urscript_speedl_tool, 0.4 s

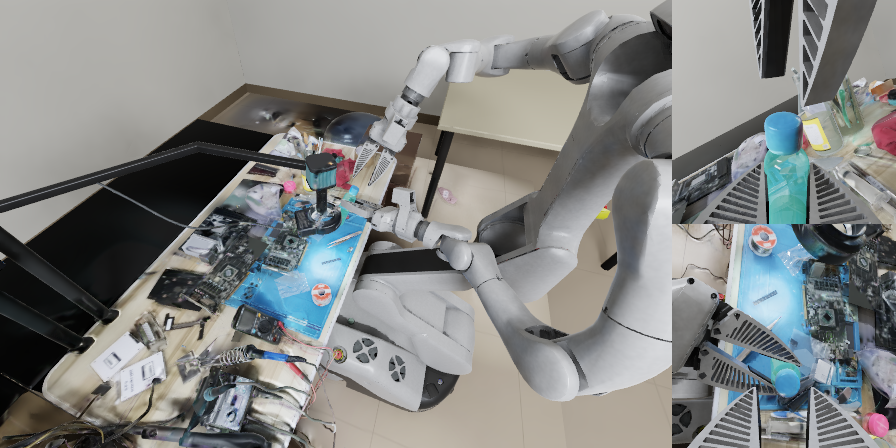R 82 550 679, -43 88 -17, -88 -38 29, 43. L 41 634 662, -77 17 61, 62 41 67, 35. Camera 748, 0 74 67, 100 0 0

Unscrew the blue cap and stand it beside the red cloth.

speedl(in_tool([0.005, 0.002, 0.003, 0.00, 0.00, 0.00]), a=5) # right
rq_move(161) # right
speedl(in_tool([0.001, 0.003, -0.001, 0.01, 0.02, 0.04]), a=5) # left
rq_move(202) # left
